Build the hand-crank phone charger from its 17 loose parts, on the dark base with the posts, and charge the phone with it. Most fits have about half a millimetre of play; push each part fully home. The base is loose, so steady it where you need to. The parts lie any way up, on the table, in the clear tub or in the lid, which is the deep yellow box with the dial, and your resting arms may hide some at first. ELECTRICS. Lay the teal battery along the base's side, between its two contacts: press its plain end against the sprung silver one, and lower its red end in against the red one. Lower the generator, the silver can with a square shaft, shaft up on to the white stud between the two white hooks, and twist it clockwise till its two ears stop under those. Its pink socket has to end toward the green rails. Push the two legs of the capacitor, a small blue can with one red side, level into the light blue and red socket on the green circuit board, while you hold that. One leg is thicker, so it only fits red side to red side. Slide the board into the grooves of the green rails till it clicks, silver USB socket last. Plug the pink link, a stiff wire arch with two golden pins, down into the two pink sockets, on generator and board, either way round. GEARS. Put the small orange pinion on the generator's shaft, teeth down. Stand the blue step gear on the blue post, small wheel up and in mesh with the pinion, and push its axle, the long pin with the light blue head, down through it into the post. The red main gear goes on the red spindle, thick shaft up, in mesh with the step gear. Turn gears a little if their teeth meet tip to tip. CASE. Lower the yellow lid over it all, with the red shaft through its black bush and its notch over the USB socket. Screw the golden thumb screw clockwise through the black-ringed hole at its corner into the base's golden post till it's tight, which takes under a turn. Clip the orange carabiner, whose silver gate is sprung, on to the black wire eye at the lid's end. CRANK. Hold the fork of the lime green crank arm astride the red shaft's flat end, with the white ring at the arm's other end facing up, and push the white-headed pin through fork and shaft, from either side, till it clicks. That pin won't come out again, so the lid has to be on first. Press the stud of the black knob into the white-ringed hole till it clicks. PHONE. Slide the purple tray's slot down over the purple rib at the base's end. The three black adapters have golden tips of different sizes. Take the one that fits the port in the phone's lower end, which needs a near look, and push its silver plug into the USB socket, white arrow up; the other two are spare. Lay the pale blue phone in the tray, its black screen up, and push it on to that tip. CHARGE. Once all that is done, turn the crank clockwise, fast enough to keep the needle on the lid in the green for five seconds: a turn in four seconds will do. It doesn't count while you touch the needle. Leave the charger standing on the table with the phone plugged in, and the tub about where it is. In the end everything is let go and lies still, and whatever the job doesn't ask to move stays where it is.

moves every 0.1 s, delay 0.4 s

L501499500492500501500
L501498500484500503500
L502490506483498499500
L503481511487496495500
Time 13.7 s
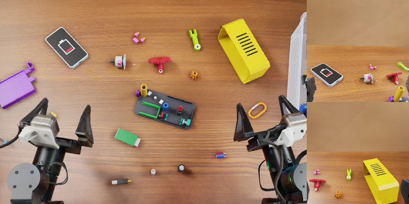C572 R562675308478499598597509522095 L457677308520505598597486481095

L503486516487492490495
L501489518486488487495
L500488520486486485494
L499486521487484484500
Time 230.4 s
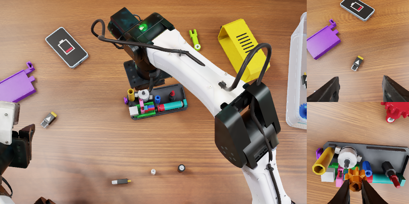C572 R501704328498600501596501527012 L432681296510571570599499487043

R500512498
R501514497
R503517495498500497490
R504517494498500497490
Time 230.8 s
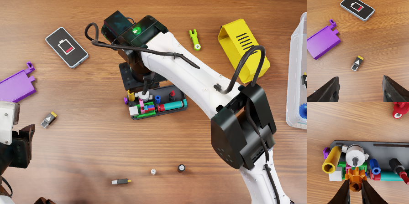C572 R498704327498600501597501524012 L432681296510571570599499487043

R504514494498500497490
R504511494499500497490
R503509494
R504509494499500497490
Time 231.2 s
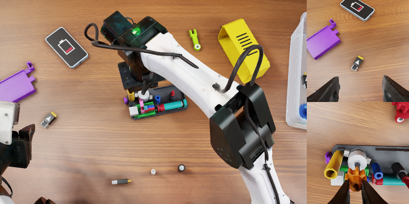C572 R497705328497600503597502523012 L432681296510571570599499487043

R503508494
R502506496
R501503497
R501502499
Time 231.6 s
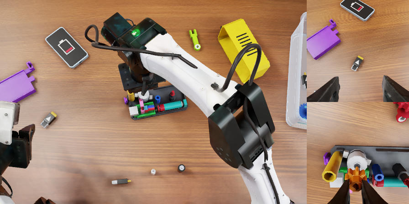C572 R498706327498600502597502523012 L432681296510571570599499487043

hold
hold
hold
hold
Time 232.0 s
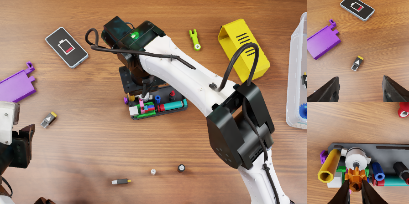C572 R498708326499600501597500523012 L432681296510571570599499487043

hold
hold
R499500500
R499500499
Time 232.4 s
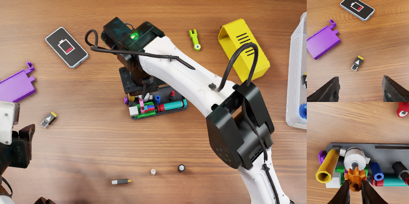C572 R498708326500600501597499523012 L432681296510571570599499487043

R498501499500500501490
R498502498
R499503498
R500504498
R500504499
R500503498
hold
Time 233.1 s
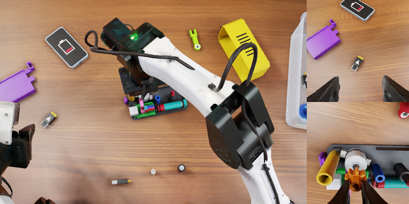C572 R498709326500600502597500523012 L432681296510571570599499487043

hold
hold
hold
R500504500
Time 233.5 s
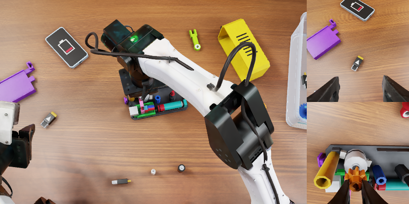C572 R498710326500600502597500523012 L432681296510571570599499487043

R500507500
R500509500501500501490
R500506500
R501504499500500500490
R502505498499500499490
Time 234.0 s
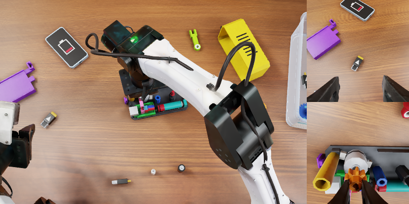C572 R498711326500600502597500523012 L432681296510571570599499487043

R503507497498500499490
R503510496498500498490
R503509497
R503509497
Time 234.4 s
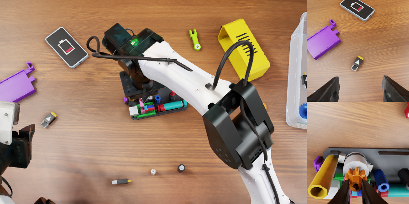C572 R498713326500600502597500523012 L432681296510571570599499487043

R503509497
R503509497
R503509497
R503509497
R503509497
R503509497
R502504498499500499490
R500499500500500500490
hold
hold
hold
hold
R500500500500500500514
R500500500500500500508
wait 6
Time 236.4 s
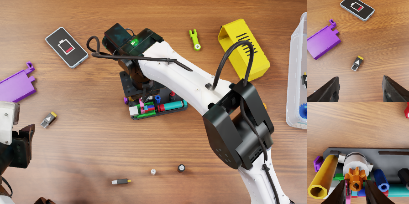C572 R498713326500600502597500523020 L432681296510571570599499487043

hold
R500484499
R501469499
R498470502
R493476508504500504500
R495483506503500503500
R496484505503500503500
R495485505503500503500
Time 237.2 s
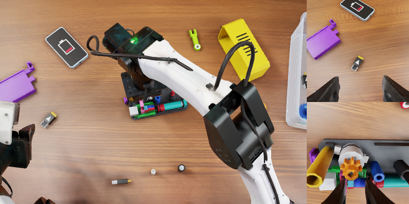C572 R500711324502600499597498523020 L432681296510571570599499487043

R496486505503500503500
R497488504503500502500
R498490502
R499491501
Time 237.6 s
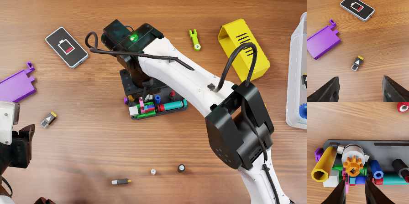C572 R499709325502600500597498523020 L432681296510571570599499487043

R499492501
R499494501
R500496501
hold
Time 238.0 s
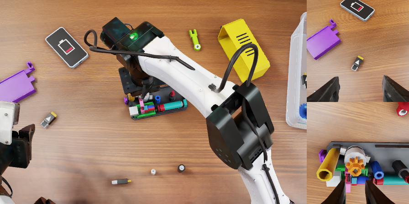C572 R498708326501600501597499523020 L432681296510571570599499487043

hold
hold
R515498498499502500500
R529495497498503500500
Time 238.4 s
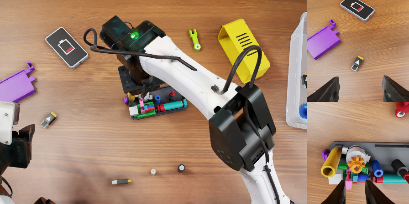C572 R498706326500600503597500523020 L432681296510571570599499487043

R542494493497504499500
R538499496497504499500
R538502496497503499500
R538502494496502499500
R543500492496503499500
